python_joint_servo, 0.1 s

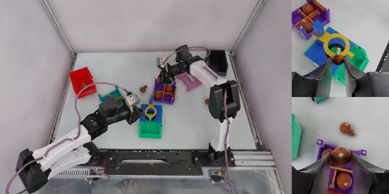R joints 20 115 95 -40 -53 -60, 402 -37 161, 1 85 -52, 99 4 9, 33. L joints -45 49 31 -4 14 0, 187 59 197, 47 -81 -35, -84 -53 9, 18. Camera -174 13 968, 50 3 -87, 1 -100 -3
right.servo_j([0.349, 2.014, 1.664, -0.697, -0.927, -1.046])
right.gripper.move(0.033)
left.servo_j([-0.778, 0.850, 0.546, -0.075, 0.245, 0.001])
left.gripper.move(0.018)

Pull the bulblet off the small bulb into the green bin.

right.gripper.move(0.000)
left.servo_j([-1.032, 0.916, 0.640, -0.292, -0.130, -0.226])
left.gripper.move(0.000)
